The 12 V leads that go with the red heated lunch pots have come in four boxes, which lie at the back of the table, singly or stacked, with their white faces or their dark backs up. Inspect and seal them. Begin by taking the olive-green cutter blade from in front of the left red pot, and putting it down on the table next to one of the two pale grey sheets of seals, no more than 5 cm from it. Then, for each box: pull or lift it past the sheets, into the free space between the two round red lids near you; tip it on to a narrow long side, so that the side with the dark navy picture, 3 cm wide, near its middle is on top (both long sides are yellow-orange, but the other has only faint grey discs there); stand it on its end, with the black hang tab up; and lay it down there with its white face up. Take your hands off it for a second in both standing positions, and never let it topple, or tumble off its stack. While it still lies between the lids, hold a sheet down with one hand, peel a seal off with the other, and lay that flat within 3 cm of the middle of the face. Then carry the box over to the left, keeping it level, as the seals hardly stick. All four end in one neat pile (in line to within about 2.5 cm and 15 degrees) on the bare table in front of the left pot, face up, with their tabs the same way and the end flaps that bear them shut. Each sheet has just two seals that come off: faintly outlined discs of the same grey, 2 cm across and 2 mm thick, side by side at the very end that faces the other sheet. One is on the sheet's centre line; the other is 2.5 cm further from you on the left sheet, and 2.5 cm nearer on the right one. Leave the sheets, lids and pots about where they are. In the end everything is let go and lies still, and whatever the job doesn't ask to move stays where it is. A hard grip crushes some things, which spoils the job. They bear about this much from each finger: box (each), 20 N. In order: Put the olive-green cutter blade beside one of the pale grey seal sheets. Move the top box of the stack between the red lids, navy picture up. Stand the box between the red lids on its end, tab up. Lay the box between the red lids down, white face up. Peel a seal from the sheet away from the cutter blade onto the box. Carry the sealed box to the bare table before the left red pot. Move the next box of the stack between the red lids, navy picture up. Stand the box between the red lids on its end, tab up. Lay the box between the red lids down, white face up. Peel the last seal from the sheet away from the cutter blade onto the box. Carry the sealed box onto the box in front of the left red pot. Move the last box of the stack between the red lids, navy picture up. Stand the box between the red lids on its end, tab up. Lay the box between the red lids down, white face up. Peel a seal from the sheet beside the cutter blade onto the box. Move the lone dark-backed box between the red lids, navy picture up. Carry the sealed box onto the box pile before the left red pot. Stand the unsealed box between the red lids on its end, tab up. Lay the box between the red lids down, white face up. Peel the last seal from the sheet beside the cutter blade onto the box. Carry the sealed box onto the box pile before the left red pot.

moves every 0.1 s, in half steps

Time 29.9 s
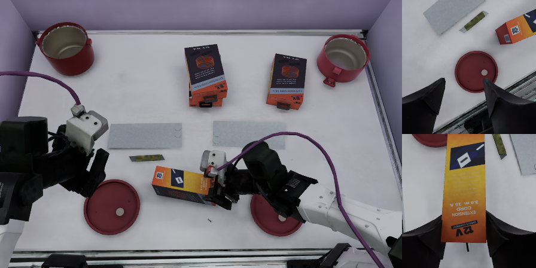C565 R507692303415552511514503599050 L447665309536577552584498445062

R497404501534462455500
R502400496542450438500
R513416487547442425500
R525444481547440412500
R539478472545440402500
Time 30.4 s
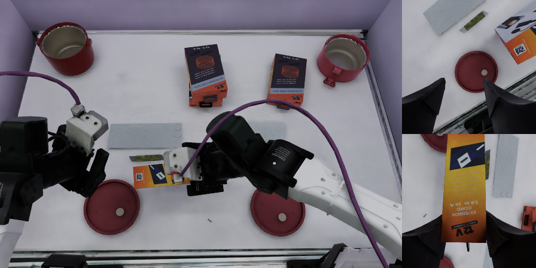C565 R499670305431572506482475595050 L447665309536577552584498445062

R544488471545440397500
R545488473546440400500
R545484478550440402500
R546490481550440405500
R545494482552440405500
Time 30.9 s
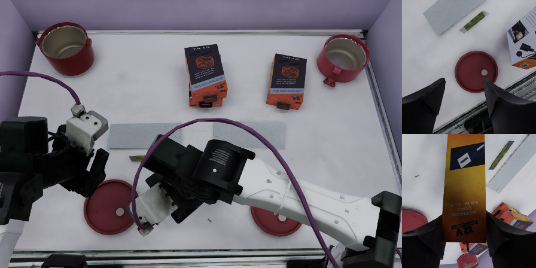C565 R496669298473595513435472571050 L447665309536577552584498445062

R544504484554440406500
R542508488556440407500
R538510495550448418500
R536508500545454429500
R532502512534470450500
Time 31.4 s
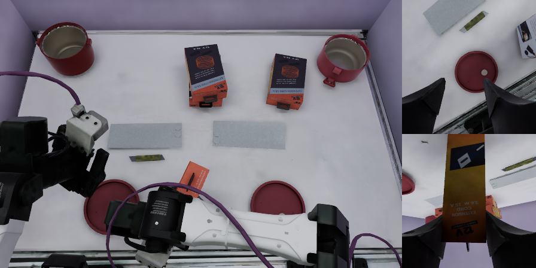C565 R496677292508593535408493540050 L447665309536577552584498445062

R529500517524480465500
R531508518516488477500
R531518514511492479500
R526518511509494482500
R520510510506494488500
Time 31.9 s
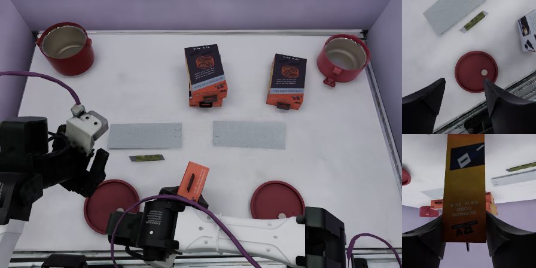C565 R498680293514590541406498535050 L447665309536577552584498445062

R519504507505494489500
R520502505504496488500
R521498504502496487521
R521496502502496487521 L500500500498498499500
R523496503502496487525 L514498498487486495500
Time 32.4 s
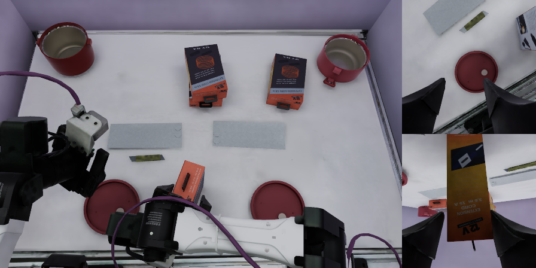C565 R497681294513589543406497534071 L447665308536577552584498445062

R523496503502496487509 L526496497476474490500
R521494502502496487506 L546492494456454485500
R515490501502498492500 L551482497444434483500
R507488486506496492500 L558476496434420480500
R499486470510494494500 L558480491427410481500
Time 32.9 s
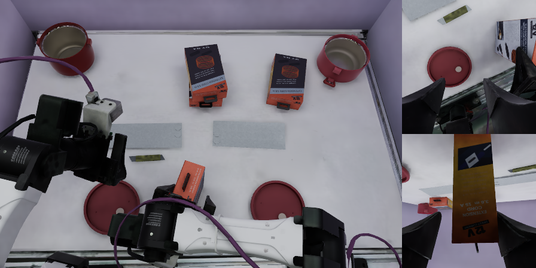C565 R499681293516588544405501532078 L458666308535587535592475471062

R486482444517490493500 L559482485422406481500
R478482424523488494500 L562482480420406480500
R478482424522492496500 L564480479420408480500
R481480435522498500500 L573478476420410477500
R514472451509520513494 L580474475419410475500
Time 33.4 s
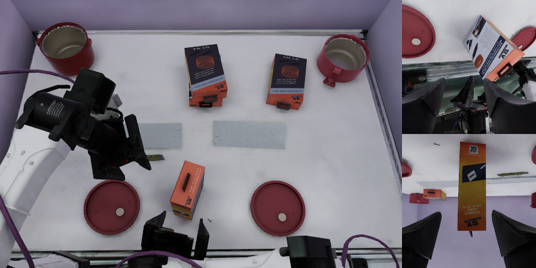C565 R495681278515583554402503521077 L470666306534594509587465534062

R543464459499540524494 L581472476417412474500
R584458457484566541488 L583470477417412474500
R616450449471586557489 L586466481415412473500
R640446450460600570488 L582466483420418473500
R642448458455610576490 L580468484423422475500
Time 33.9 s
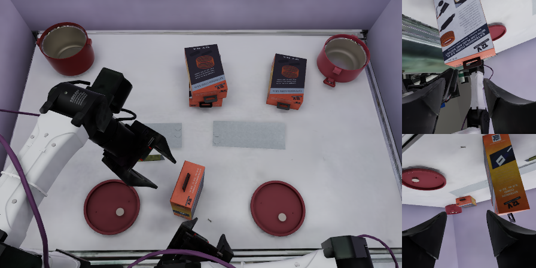C565 R512673272512590542418485555059 L485663302550586489552481583062

R635464481450614578488 L574486482437440482500
R625480501448616577490 L573504479451456486500
R615492525448614577488 L560508483469472491500
R603494536448610577491 L547506490483482494500
R585494554451598574493 L526498497491486495500
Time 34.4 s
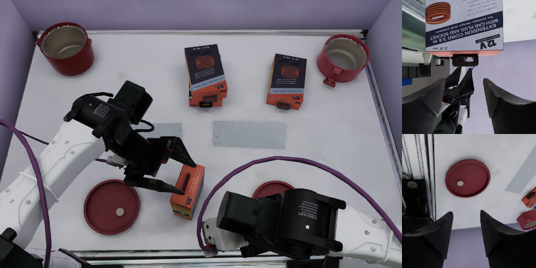C565 R543667280491598517485482597041 L497665299558579481533499594062

R567496563455586571500 L513496497496490496500
R529498548467556557500 L504494496496494498500
R502500532475528546500 L499494493
R472498511486500533500 L498490490
R467496503491494527500 L498490490
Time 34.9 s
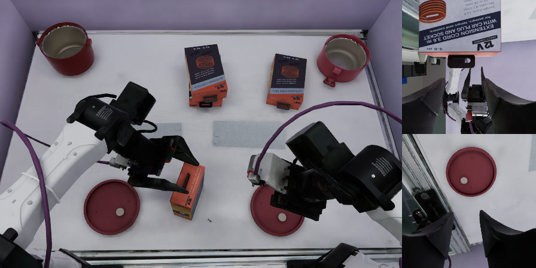C565 R554667289472596509526499597039 L498665299559579482530500595062

R468496502496492521500 L498492490
R470498501498494517500 L497494492
R472498502499496515500 L499498493
R474496503498498513500 L498502495
R478496504499498511500 L499504497
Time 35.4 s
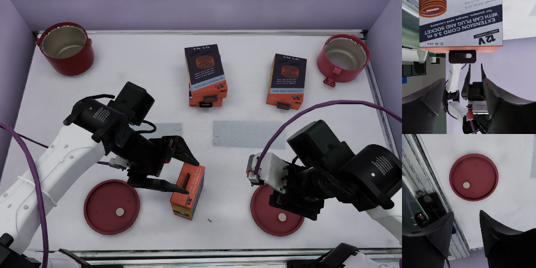C565 R552667289467594507524501597039 L498664299560578482530499595062

R485496504500500509500 L499504497
R492496503
R496498503
hold
hold
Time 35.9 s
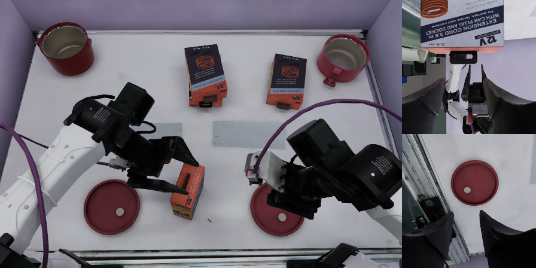C565 R550667290464593506523502597039 L498664299560578482530500595062

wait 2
L503512499
L505522498499502497500
L508530497501502498494
L512528504504502497494
L513520509507500495493
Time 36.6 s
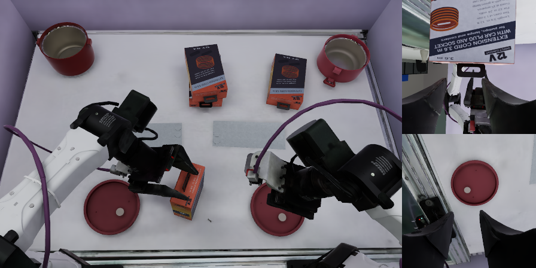C565 R550667290464593506523502597039 L498669296558578478531504595057

L514516512507500495500
L512512513507500495500
L512510511507500495500
L511512510506500496500
L512514508
